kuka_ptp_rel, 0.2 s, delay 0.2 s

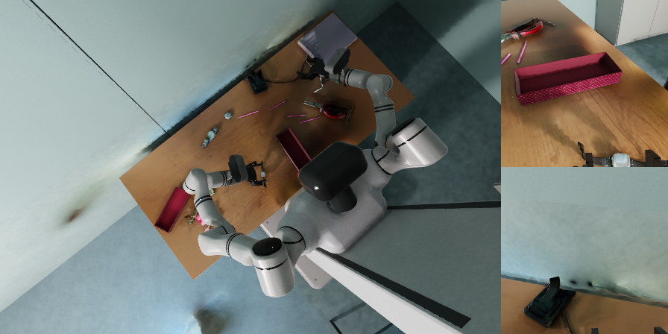R joints -1 119 -59 -96 -127 -63 129, 425 -339 130, 79 19 -58, 25 -97 3, 64. L joints -30 -111 97 51 104 89 -69, 220 61 30, -30 -67 -67, -92 40 1, 63. Camera 118 199 1213, 12 -10 -99, -63 -77 0

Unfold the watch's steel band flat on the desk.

L: PTP_REL {A1 -2.43, A2 -0.82, A3 4.08, A4 8.72, A5 6.38, A6 1.78, A7 -11.45}
L: GRIP(50.3)
